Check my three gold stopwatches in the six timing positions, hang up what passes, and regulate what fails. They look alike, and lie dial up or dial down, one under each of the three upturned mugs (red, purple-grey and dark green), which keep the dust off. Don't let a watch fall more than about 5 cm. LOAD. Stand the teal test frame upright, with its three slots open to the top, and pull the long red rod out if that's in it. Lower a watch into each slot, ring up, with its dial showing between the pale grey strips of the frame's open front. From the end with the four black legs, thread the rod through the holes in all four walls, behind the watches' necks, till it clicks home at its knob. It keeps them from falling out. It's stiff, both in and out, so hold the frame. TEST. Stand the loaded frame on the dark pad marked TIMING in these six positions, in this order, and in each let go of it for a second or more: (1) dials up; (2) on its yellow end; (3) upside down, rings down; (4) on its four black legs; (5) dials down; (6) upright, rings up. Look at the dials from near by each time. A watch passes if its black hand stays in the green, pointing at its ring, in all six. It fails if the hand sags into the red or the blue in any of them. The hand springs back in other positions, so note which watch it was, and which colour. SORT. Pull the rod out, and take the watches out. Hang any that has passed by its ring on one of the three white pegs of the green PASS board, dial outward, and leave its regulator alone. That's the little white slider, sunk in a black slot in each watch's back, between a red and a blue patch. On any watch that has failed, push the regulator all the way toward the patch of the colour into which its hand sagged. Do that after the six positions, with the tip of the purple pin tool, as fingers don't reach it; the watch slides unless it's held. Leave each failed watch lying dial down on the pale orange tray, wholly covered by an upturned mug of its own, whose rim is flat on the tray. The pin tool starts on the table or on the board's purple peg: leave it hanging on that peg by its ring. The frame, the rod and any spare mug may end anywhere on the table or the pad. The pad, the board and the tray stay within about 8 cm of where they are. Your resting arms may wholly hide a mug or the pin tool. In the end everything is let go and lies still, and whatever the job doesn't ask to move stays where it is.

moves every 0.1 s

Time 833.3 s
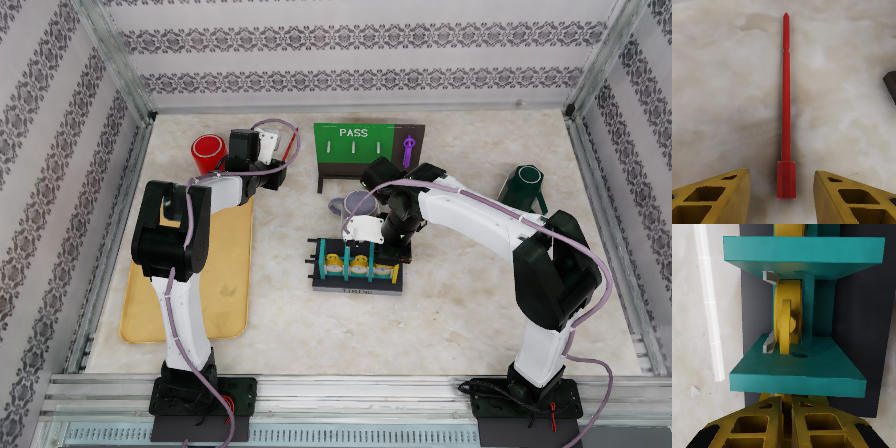C558 R511718358476597497505504600005 L449730427521568570596500471032

R500502503501500500517 L502516502497500500500
R500501502501501500512 L502522503496500500500
R503499498 L503524502495500500500
R504491497 L502518500496500500500
R504486497 L502512500
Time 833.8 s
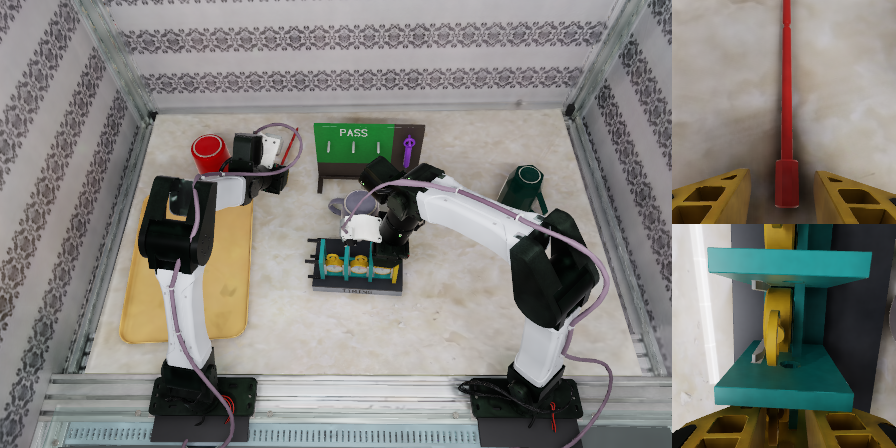C558 R510719359475597498504503600019 L450736428520571567596500471032

R503481497 L502507500
R503478496 L502507500
R503478495 L502507500
R504479493 L502507500
R504479493 L502506500
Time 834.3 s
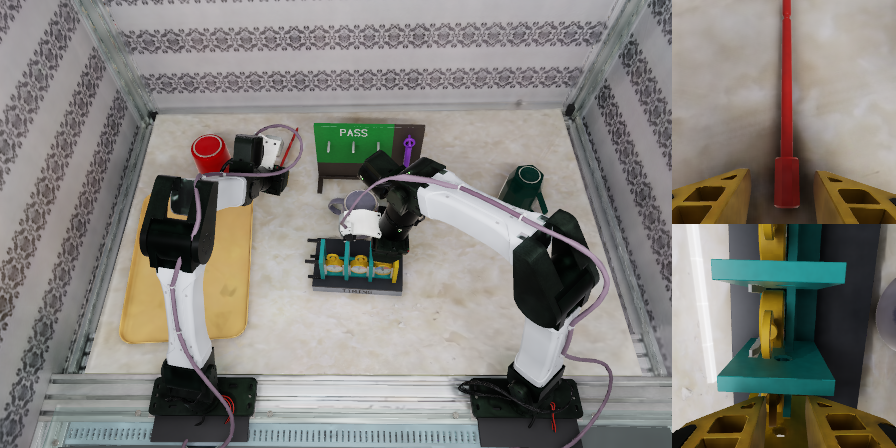C558 R510715360476597500504501600019 L450738428520572566596500471032

R504480493 L502505500499500500500
R504483493 L502507501
R504485493 L502509501
R504487493 L502509500
R504487494 L502506500
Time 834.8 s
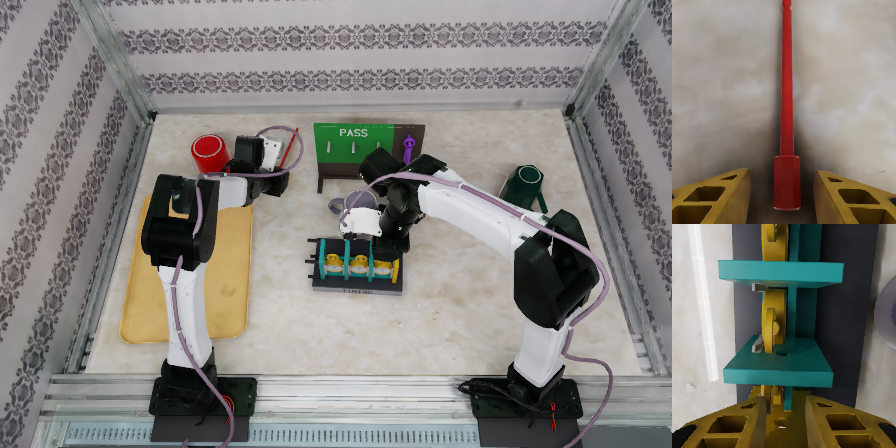C558 R510714360476597499504502600019 L450740427520573565596500471032

R503487494 L502503500
R503487494 L502502500
R502488495 L502502501
R502490496 L502502500
R501492496 L502502501
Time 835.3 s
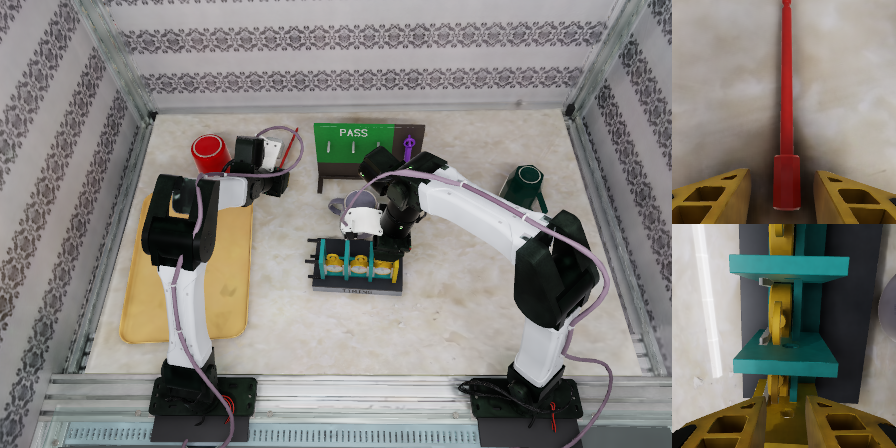C558 R511712359478597498504503600019 L450740427520573565596500471032

R500492497 L502502501
R499493499 L502501501
R499496500
hold
hold
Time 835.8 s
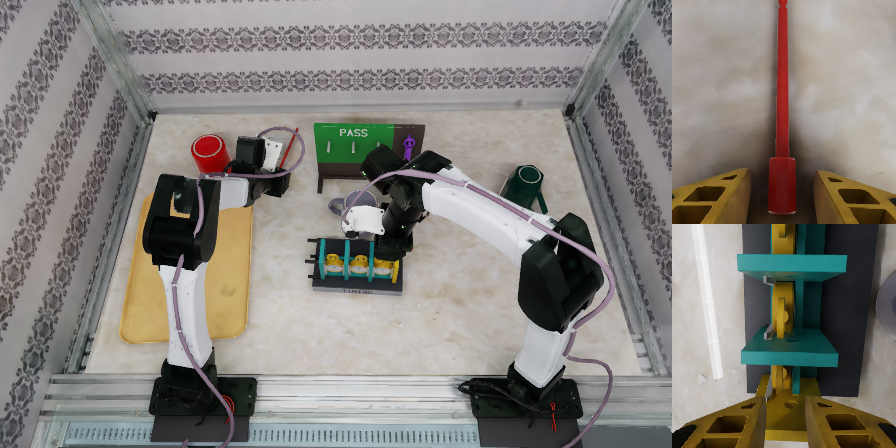C558 R511710359477597499505503600019 L450740428521573566596500471032

R498500500
hold
hold
hold
L499501499499500500468
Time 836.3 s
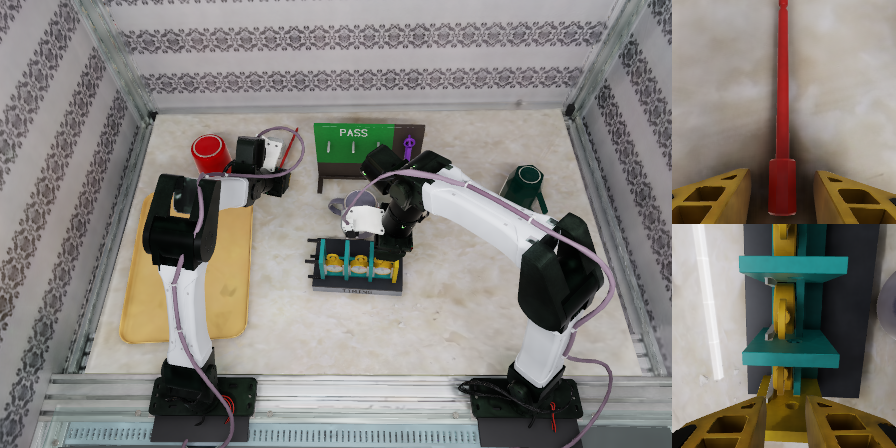C558 R511710358476597498505503600019 L450740428521572566596499471022

L500501499499500500468
L499501499499500500489
L499501499499500500489
L499501499499500500489
L499500499
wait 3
R508499495502501508540 L499494499
R515497490503502516540 L500487499
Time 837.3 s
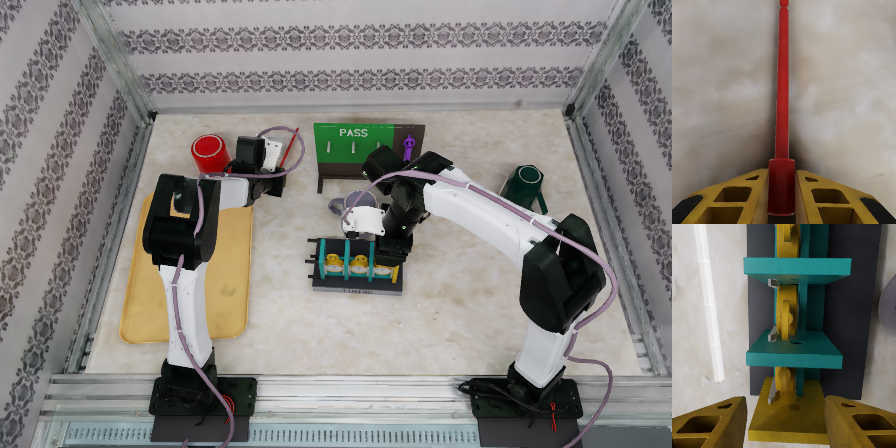C558 R512710357473596498506504600049 L450740428521573566596499471012

R523496485505503523536 L504486499499494500490
R521493487507502527516 L508486499499489500490
R514496492509501529508 L511487499500486500490
R508500495509499529500 L510487499501484500490
R504505499510499529500 L508489500501482500490
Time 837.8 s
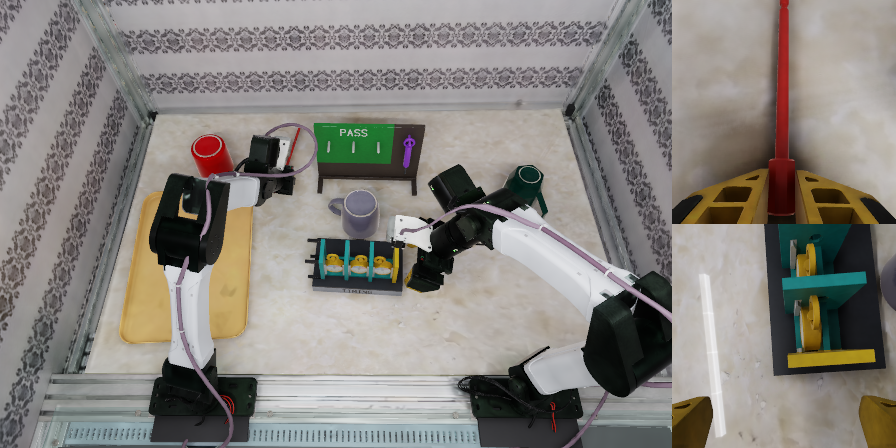C558 R524709350446584507515501599074 L455739427514574566598498481012

R501507503510498530500 L505490501501481501490
R496510507511498530500 L501494502501484501490
R493511512512498529500 L497501502502488501490
R490511514513498527500 L493506501501492501490
R489508516513498525500 L493509501500495502490
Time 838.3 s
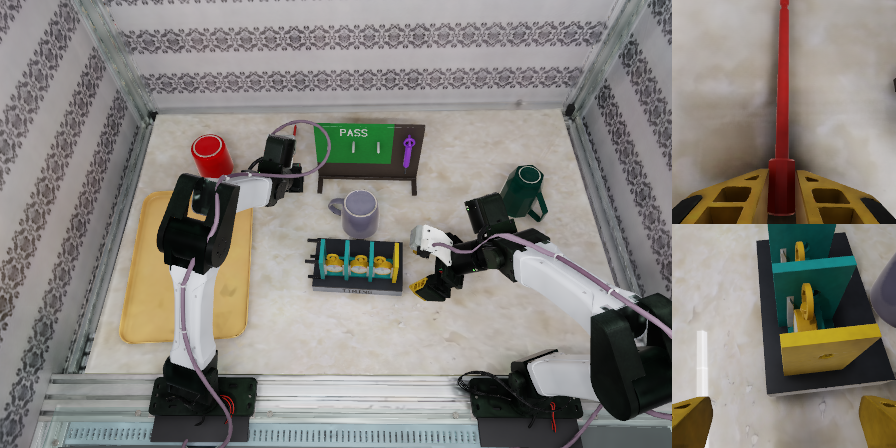C558 R527716351424563515518500598074 L458739427506574567600498494012

R488507517512499523500 L494506501501496502490
R490509516509499520500 L495502502502497502490
R492507511507499515500 L495502501501497502490
R494504510507500514500 L495502501501498501490
R495503508506500512500 L496502501
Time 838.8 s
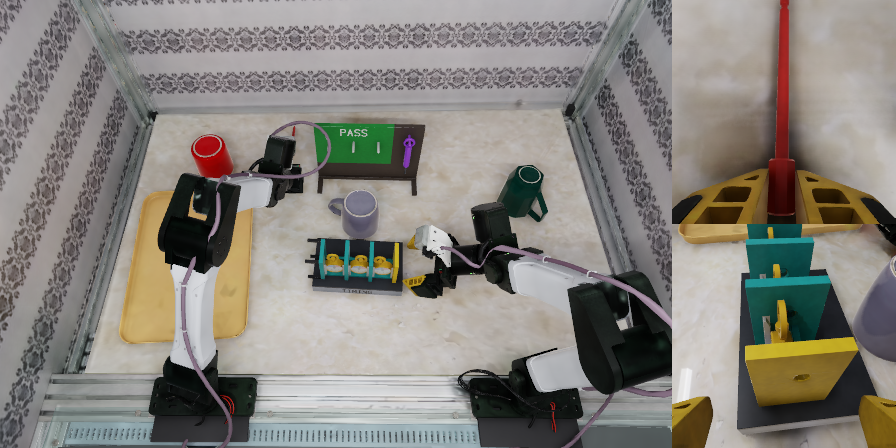C558 R524720356413546520520495598074 L457740427505574567600498495012

R497507506504500511500 L496502501
R498508505504500510500 L497502501
R498508504504500510500 L497502500
R498508503504500510500 L498501500
R499506502503500508500
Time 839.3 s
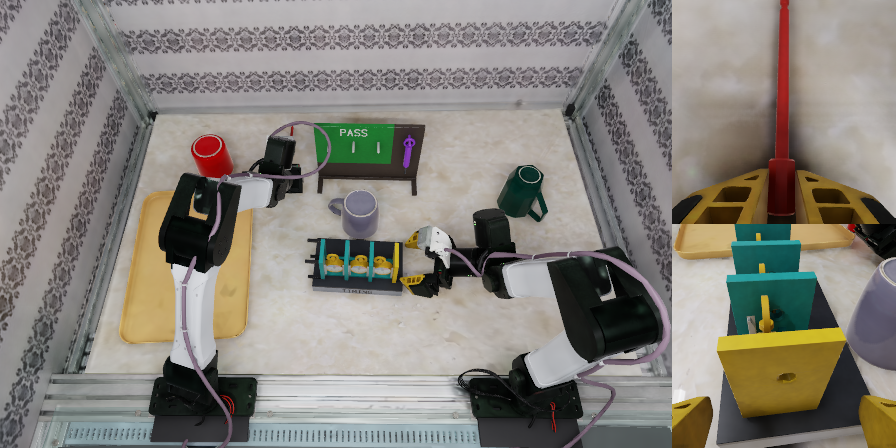C558 R523723358409536521521496598074 L457740428503573568600499496012

R500503500503500506500
R500500499503500504500
R501502497
R501506495
R502508494
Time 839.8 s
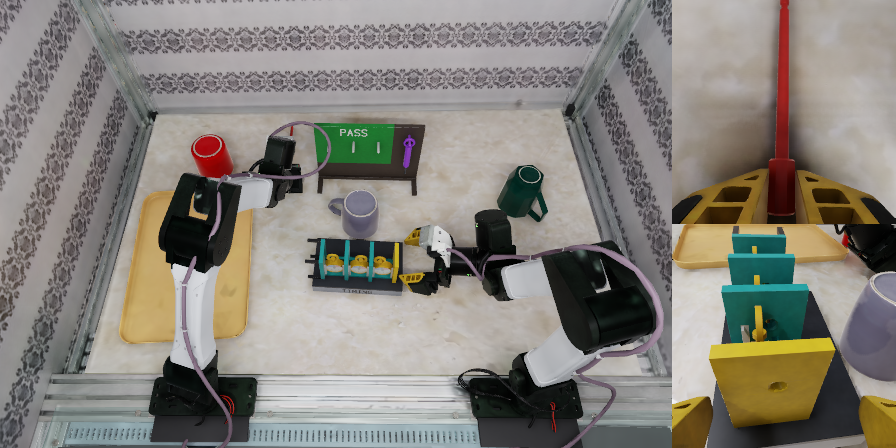C558 R523722359408532522521493597074 L457740428503573568600499496012

R502507495
R501503498
hold
hold
hold
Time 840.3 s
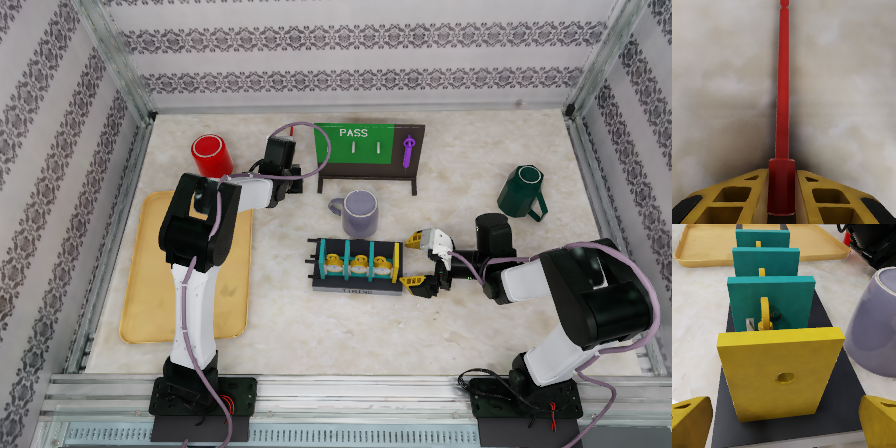C558 R523723358408531522521493597074 L457740428503573568600499496012

hold
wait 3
L500500499500500500518
L500500499500500500518
L500500499500500500515
hold
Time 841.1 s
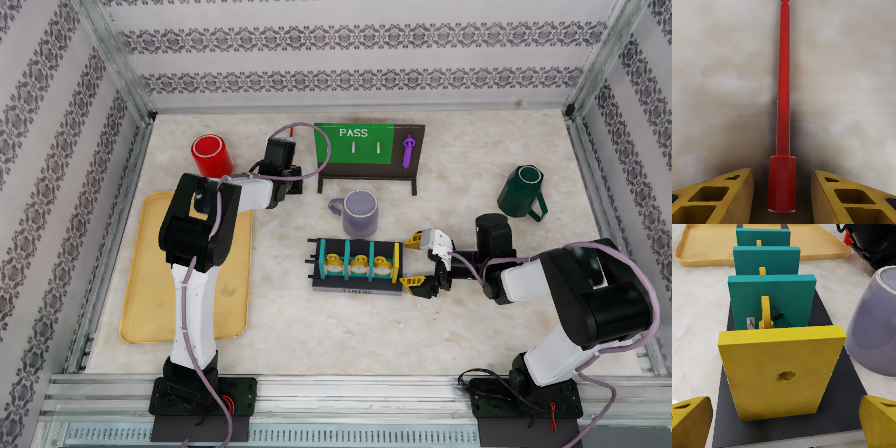C558 R523723358408531522521494597074 L456740427503573568600499496029

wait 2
L500486501505500500500
L500474501509500500500
L499470501514500500500
L500468502519500500500
L502465506523500500500
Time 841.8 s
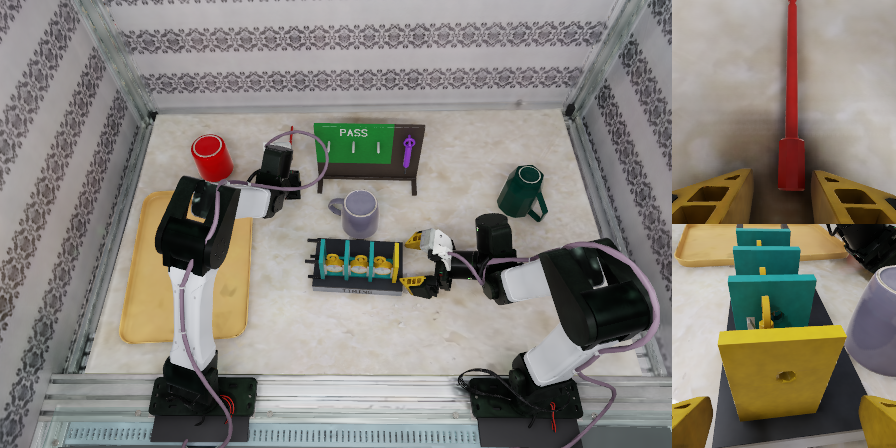C558 R523723358408531522521494597074 L455740425503568573600498497029

L504462510526501500500
L504459512528501500500
L504457513529501500500
L504458514524500500500
L504462514518500501500
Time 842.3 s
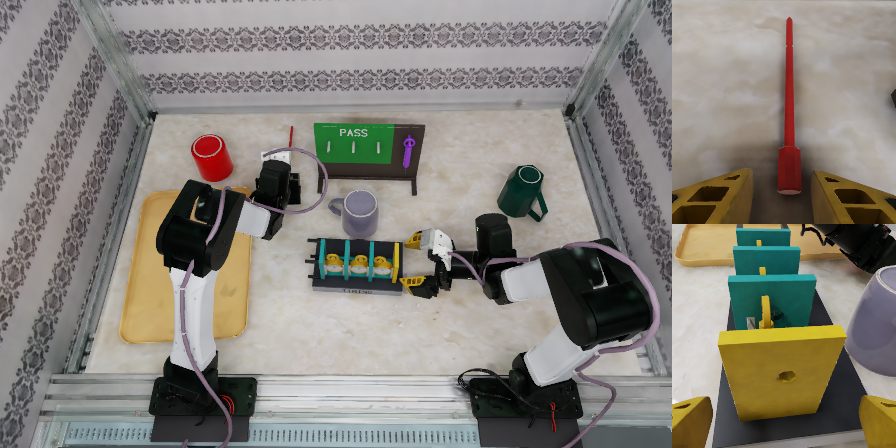C558 R523723358408531522521494597074 L455736425504550586600498497029

L503469511513500501500
L502477508509500502500
L502481505507501502500
L502483504505501502500
L502486503504501501500
